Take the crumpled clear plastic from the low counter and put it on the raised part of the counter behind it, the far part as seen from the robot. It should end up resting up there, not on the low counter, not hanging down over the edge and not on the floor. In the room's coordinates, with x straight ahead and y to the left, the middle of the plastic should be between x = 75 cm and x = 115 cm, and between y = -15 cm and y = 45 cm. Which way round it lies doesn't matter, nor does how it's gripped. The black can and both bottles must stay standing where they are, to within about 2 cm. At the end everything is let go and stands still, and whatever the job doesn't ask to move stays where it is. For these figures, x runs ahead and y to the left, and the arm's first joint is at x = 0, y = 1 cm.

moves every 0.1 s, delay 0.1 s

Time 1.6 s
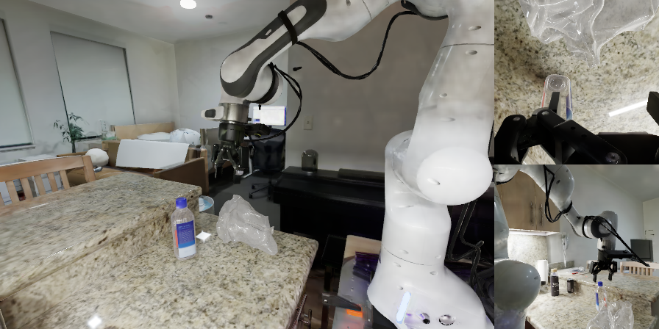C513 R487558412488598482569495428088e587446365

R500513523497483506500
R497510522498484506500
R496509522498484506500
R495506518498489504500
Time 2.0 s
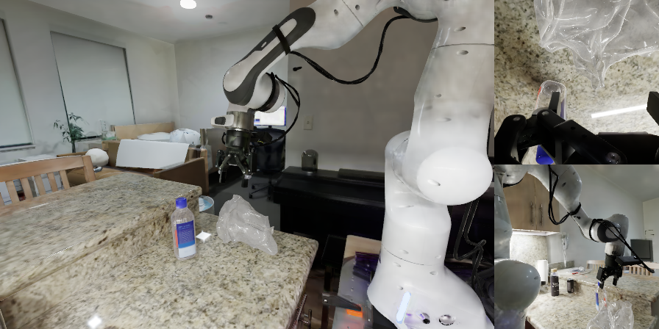C513 R490563419487597478580497440088e584446368

R495505516498490504500
R495503514498491503500
R495502513498491503500
R496502512498492503500
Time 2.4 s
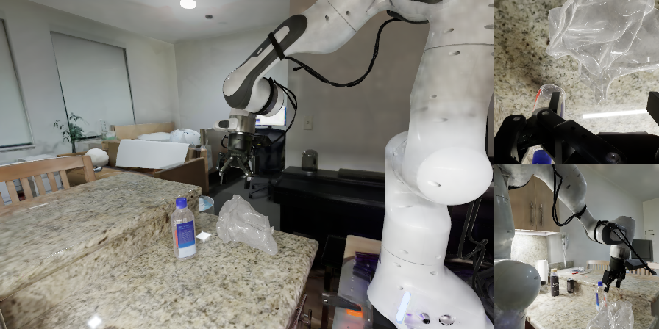C513 R490565423487596476585498447088e580447370

R497501511498493503500
R497501510497493502500
R498500510497493502500
R497500509497494502500
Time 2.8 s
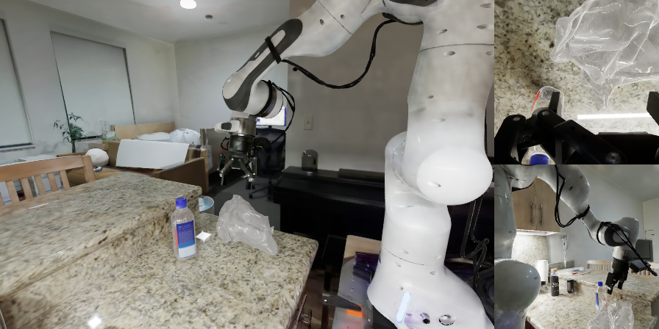C513 R491567425487596475588500453088e578447371

R497498507497496502500
R497497505497497501500
R496496503498498501500
R496495503
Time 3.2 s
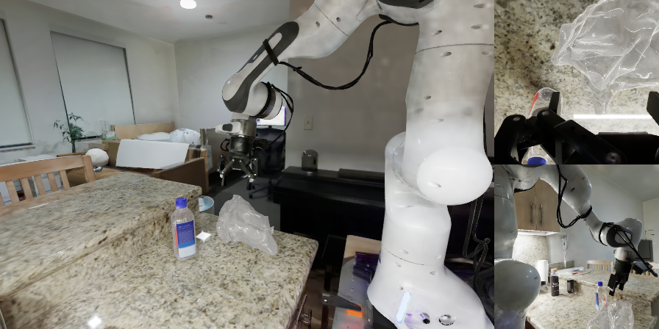C513 R491568426487596474589500455088e577447372

R496495502
R496495502
R497496502
R498498502
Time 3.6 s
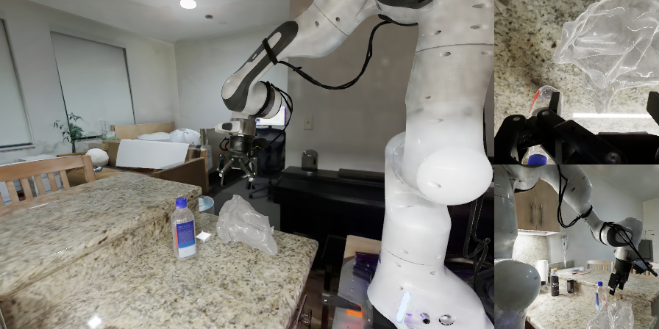C513 R490567427487595473590500456088e576447372

hold
hold
hold
hold
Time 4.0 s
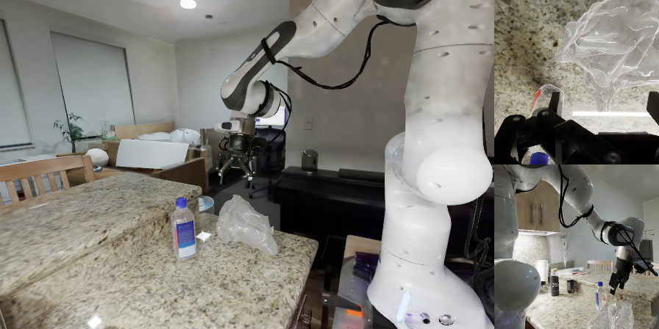C513 R490567427487595473590500456088e576448372

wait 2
R499513496
R496526492
R495539489500501500491
R493547487501501500491
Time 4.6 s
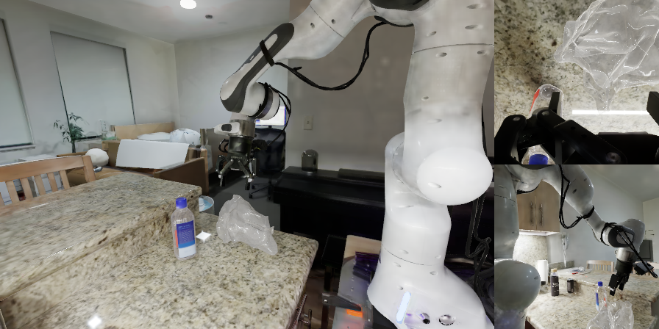C513 R489570426487595471590499456086e573448373

R492547487502501500481
R493543488503500500489
R495529492503500501460
R497517495503500501460
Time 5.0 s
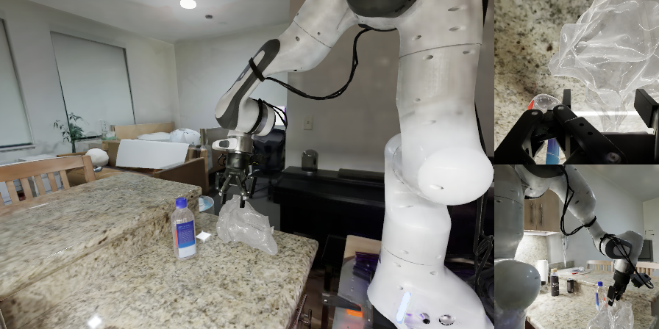C513 R488582422488595470590498456066e566450375

R498508497503501501460
R498503498503501502460
R498501498503501502460
R498502498503500502461
